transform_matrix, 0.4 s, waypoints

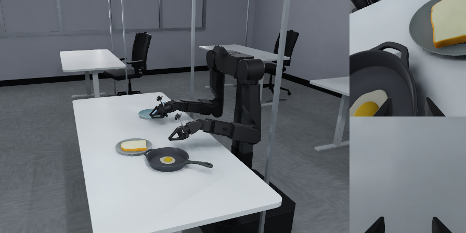R 451 -227 77, 94 1 -34, 1 -100 1, 40. L 460 185 86, 92 -4 -39, -18 -93 -32, 27. Camera 971 1696 796, -31 -89 -34, -94 33 0
right matrix: 0.342 0.010 0.940 0.451 0.012 -1.000 0.007 -0.227 0.940 0.009 -0.342 0.077; gripper: 0.040
left matrix: 0.352 -0.177 0.919 0.460 -0.359 -0.932 -0.042 0.185 0.864 -0.316 -0.391 0.086; gripper: 0.027

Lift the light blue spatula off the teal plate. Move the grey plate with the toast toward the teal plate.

left matrix: 0.299 -0.411 0.861 0.484 -0.760 -0.648 -0.045 0.136 0.577 -0.641 -0.506 0.072; gripper: 0.028
